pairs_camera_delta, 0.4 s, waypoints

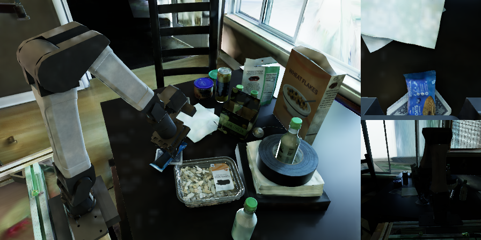R -39 110 785, 28 47 84, 77 41 -49, 37. Camera 634, -2 -75 -66

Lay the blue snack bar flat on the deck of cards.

position x=+1 y=+1 z=+2 rotation rx=+0.0 ry=+0.0 rz=+0.0 grip=-7
